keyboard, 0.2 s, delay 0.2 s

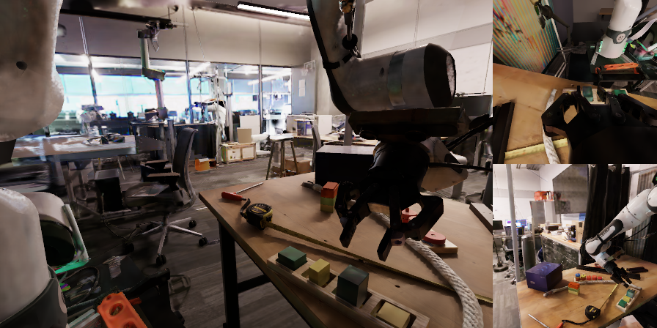R 152 178 296, -60 56 -58, -68 4 74, 40. Camera 258, -1 21 98, 100 3 0

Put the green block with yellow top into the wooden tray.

> x1
